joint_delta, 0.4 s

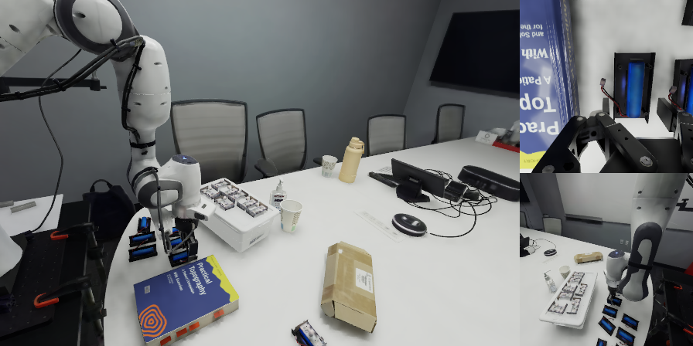R joints 7 48 -1 -133 0 180 3, 444 44 24, -2 0 -100, -2 100 0, 61. Camera 293 -611 664, 47 76 -45, 87 -49 8

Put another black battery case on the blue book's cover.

R494518504511498516497499
